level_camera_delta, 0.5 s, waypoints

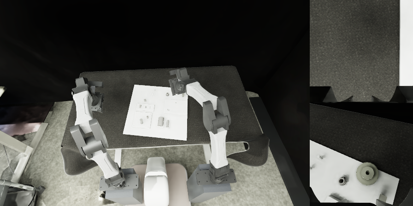R 122 922 683, -18 77 61, 96 -1 30, 53. L -343 858 507, 4 93 37, 100 0 -9, 33. Camera 996, -2 84 55, 100 3 0

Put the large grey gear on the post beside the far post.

R503506531504501502501 L500500500500500500500
